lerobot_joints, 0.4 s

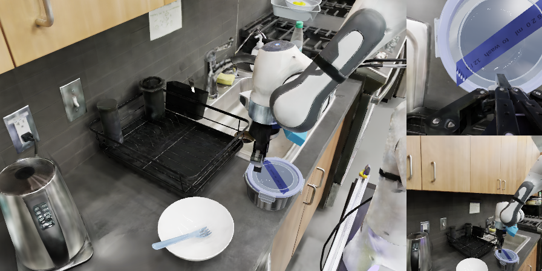R joints 15 -17 -34 -167 -18 154 -12, 328 -79 93, 1 2 -100, -16 99 1, 0. Camera 107 600 726, 40 -69 -60, -87 -50 0
{"j1.pos": 14.6, "j2.pos": -16.6, "j3.pos": -33.7, "j4.pos": -167.4, "j5.pos": -17.5, "j6.pos": 153.5, "j7.pos": -11.6, "grip.pos": 0}

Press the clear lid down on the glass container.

{"j1.pos": 15.5, "j2.pos": -14.2, "j3.pos": -33.8, "j4.pos": -165.1, "j5.pos": -17.1, "j6.pos": 153.3, "j7.pos": -11.0, "grip.pos": 0}
